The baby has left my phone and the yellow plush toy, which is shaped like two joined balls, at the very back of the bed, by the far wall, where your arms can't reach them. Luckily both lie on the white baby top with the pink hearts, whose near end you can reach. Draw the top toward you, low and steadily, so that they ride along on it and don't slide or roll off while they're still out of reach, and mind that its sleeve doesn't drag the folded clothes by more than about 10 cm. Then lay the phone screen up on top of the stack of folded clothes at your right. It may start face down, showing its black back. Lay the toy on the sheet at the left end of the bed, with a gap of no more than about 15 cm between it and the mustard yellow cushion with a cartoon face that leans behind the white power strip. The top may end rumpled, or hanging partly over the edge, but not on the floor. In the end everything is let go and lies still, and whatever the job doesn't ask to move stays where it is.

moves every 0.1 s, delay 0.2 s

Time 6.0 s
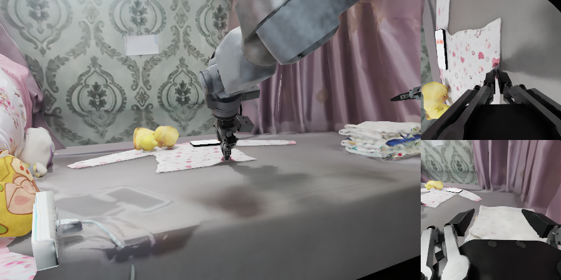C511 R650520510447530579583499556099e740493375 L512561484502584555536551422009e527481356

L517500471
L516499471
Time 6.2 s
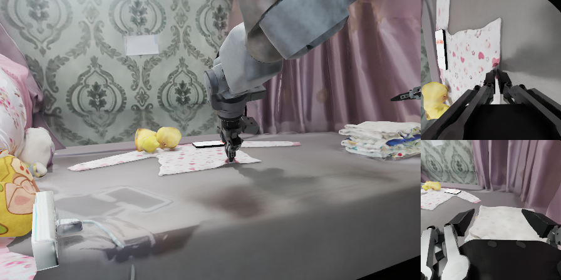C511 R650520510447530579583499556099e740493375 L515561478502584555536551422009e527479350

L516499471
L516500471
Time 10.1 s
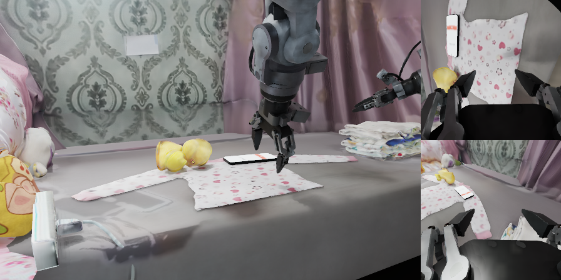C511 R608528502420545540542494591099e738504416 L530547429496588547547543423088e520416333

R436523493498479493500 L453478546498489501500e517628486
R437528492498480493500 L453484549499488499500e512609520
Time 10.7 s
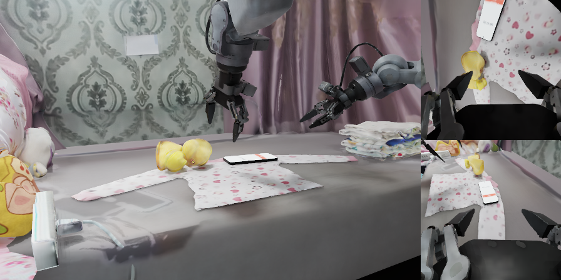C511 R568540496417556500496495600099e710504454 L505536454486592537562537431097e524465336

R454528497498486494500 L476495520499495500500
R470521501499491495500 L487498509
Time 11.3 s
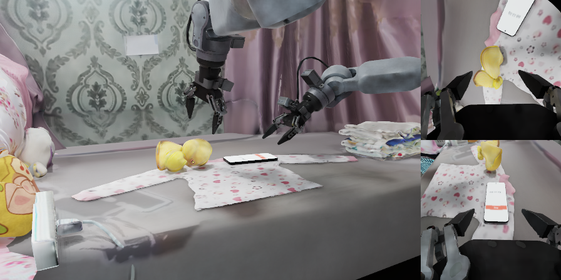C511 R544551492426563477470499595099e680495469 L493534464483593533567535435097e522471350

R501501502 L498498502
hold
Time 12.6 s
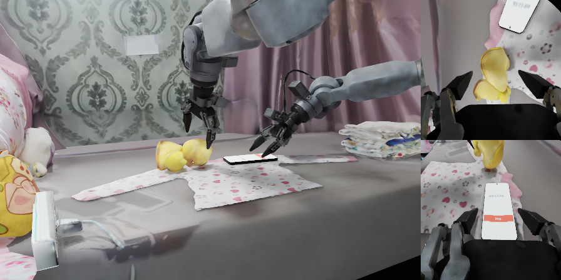C511 R533560489425563478472499596086e669493467 L490547471486592536561536430097e524477357

R497503499 L496518505
L498511502
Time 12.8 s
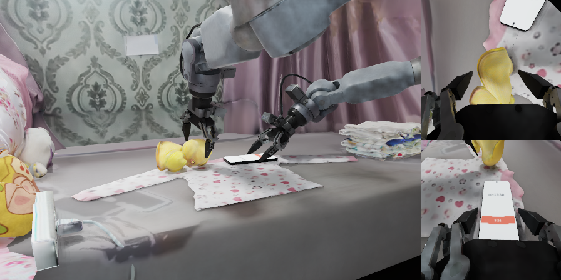C511 R532563488426564479471499596086e666491467 L489553473486592536562536430097e526479360

R499500499500499500460e499495505 L498504501500500501460
R499500499500499500460e499495505 L499501501500500501460
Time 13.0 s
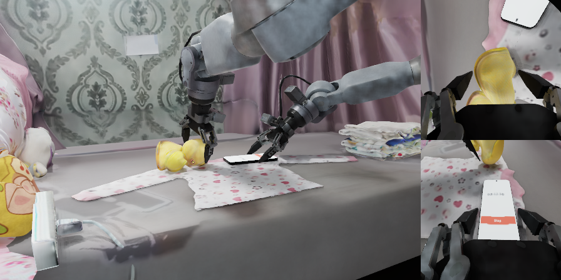C511 R532563488426564479472499596086e665491467 L488556474486593535562536430097e526480362

R501501501500500499460 L500501501500500500460
R501501500499501500460 L501501500500500500460
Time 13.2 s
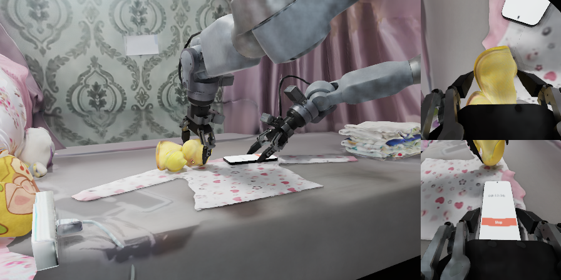C511 R531563488426563478471499596074e665490468 L488557474486592535562536430080e527481362

R500501500500500500460 L501501500500500500460
R500501500500500500460 L501501500500500500460
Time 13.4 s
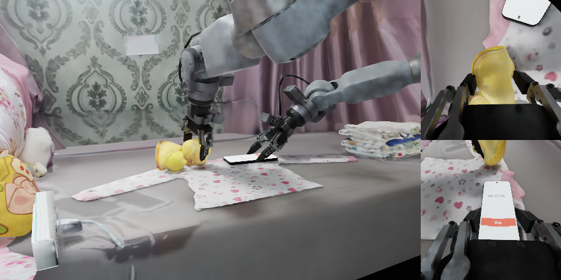C511 R531563488426563478471499596071e665490468 L488557474486592535562536430068e527481362

L500500500500500500460
hold
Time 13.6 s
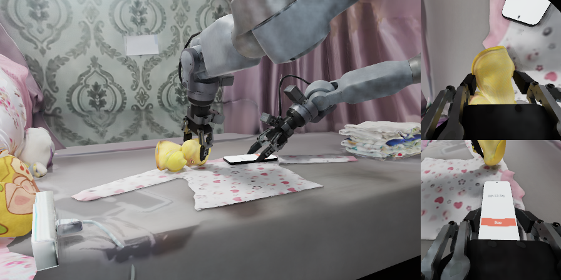C511 R531563488426563478471499596071e665490468 L488557474486592535562536430068e527481362

hold
hold
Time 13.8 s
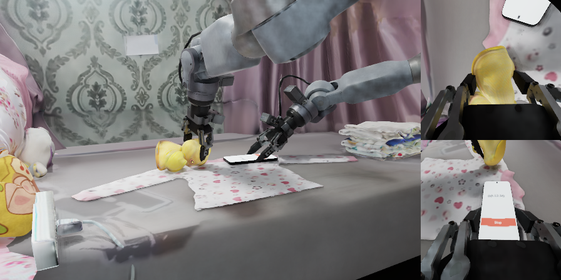C511 R531563488426563478471499596071e665490468 L488557474486592535562536430068e527481362

hold
R501494500 L500494499
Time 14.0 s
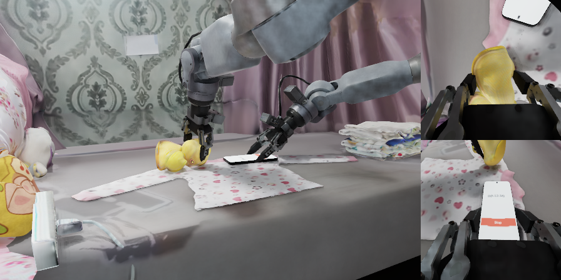C511 R531563488426563478471499596071e665490468 L488557474486592535562536430068e527481362

R502489500 L499489498
R506476502500502500490 L496479493
R508464502500503501490 L493471489
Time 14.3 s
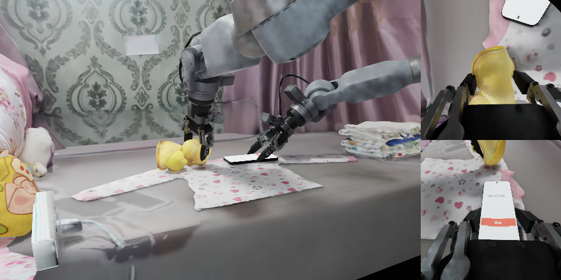C511 R532563489426564478472500596071e666490469 L488556474486593535562536430068e526480362

R518458503500510503490 L487475476
R528459506501516504490e558515498 L486485465
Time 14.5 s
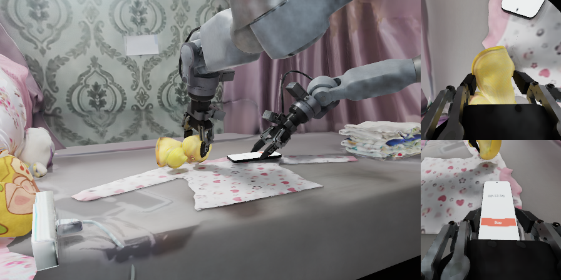C511 R535560490427566480474501597071e671491470 L488552472486593535562536430068e525479360

R542467504500521503490e566521486 L482496453
R548469504501524503490 L482498452
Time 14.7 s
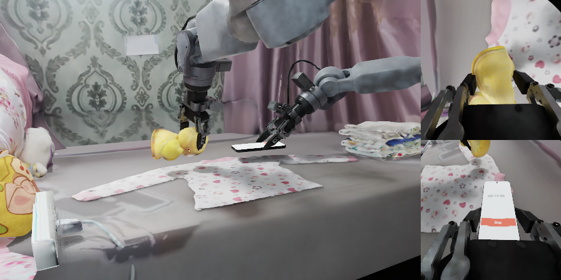C511 R540553493425566488484500599071e680493470 L485548467486592536562536430068e524475355

R549468503500526504490 L481500450
R549467505500527504490 L481500449
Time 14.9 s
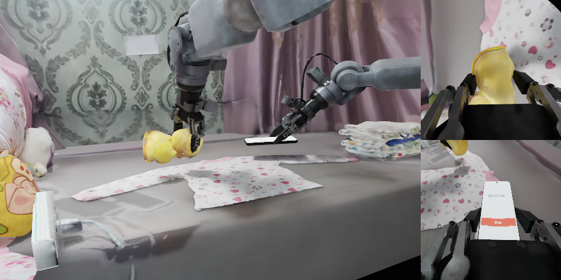C511 R550550496425566502502499600070e693497467 L482547458486592535562536430068e523471346

R551469508502526502490e550486505 L481500449
R551472504502525501490e538495492 L480500449
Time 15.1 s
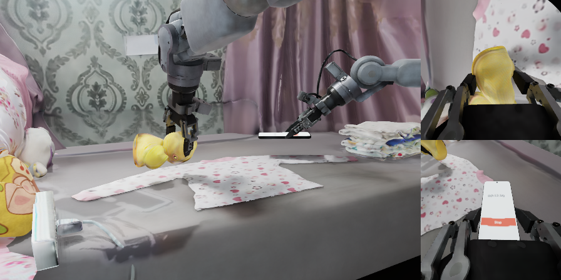C511 R561545498426565517523500597070e704500463 L478547447486592536562536430068e523465338

R550473503501525502490 L481500449e500457474
R550472506500526503490 L480500448e498446481
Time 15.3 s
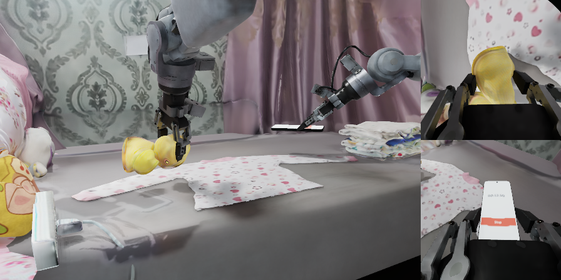C511 R573541502432565533542499591070e714498463 L474547437486592536562537431068e523457331

R552472509500527503490e515512471 L483505454
R552472511500528503490e509509477 L483510458
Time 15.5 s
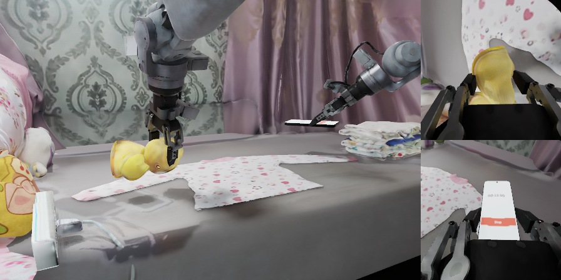C511 R584537503439565546559498581071e719500458 L471547427486592536562537431068e523448327

R553478512501527502490 L489518468
R554484512500526502490 L491523475
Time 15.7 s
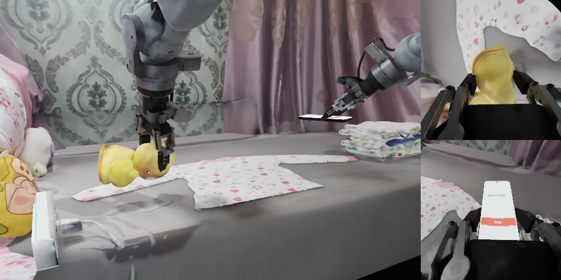C511 R595533506450565557574498567071e722502452 L468548419486592537562537431068e522437325

R555493513500526502490 L496522487
R557498516500525502490e510501486 L497518492
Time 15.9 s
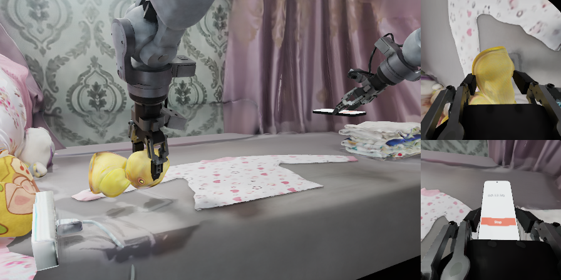C511 R607530509462564566586497552071e723504447 L466552413485592536561537430068e521433326

R559503517500525502490e510500488 L497509499
R560502519501525501490 L497503501
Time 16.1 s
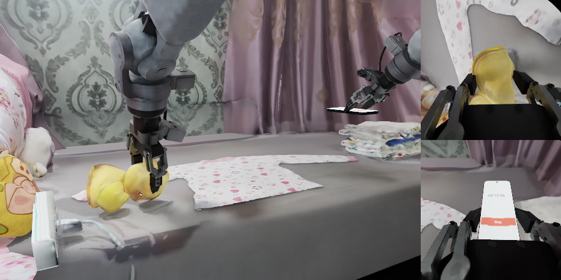C511 R618530511474564572594498535071e724506442 L466557410486593535562536430068e522438325

R556503516501523501490 L498501501
R551504515501521501490
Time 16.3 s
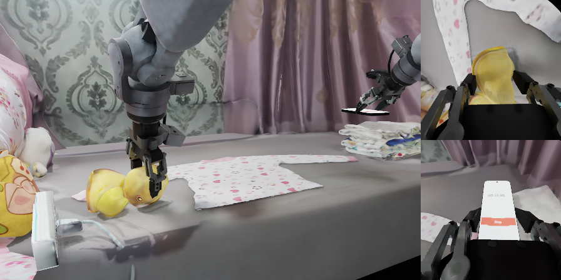C511 R630531515487564576598499518071e726506440 L465558410486593535562536430068e523441324

R537502512500516501490e491511472
R524500509500510501490e486512471
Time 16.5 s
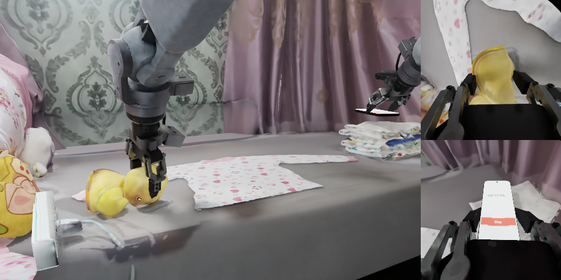C511 R641532518499564577600499503071e727507436 L465559410485592535562536430068e523442324

R512500503500505501490
R506499503
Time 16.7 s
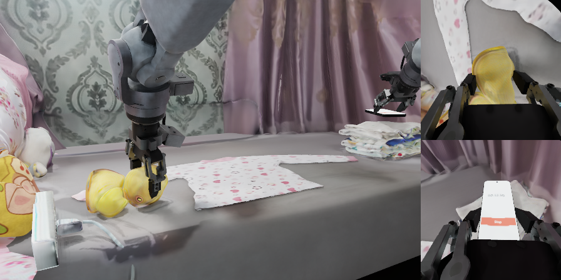C511 R648533520506564577600499493071e726508432 L465559410486592535562536430068e523442324

R501498501
R501497502
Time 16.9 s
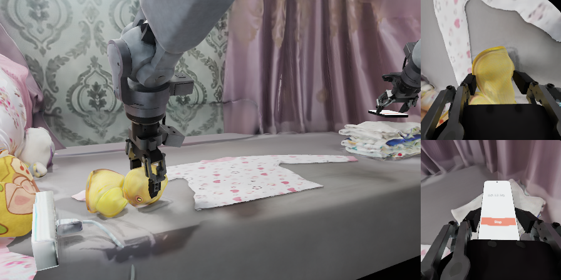C511 R650533521508564577600499491071e725509429 L465559410486592535562536430068e523442324

R500496502
R500496502
